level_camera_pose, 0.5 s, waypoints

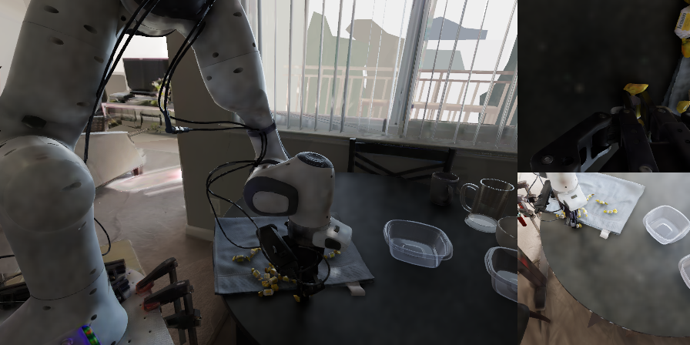R 107 540 524, 0 100 0, -34 0 94, 14. Camera 557, 0 40 92, 100 0 0
R527635381500600500466500594014

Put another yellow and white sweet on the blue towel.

R527625381500600500466500594000
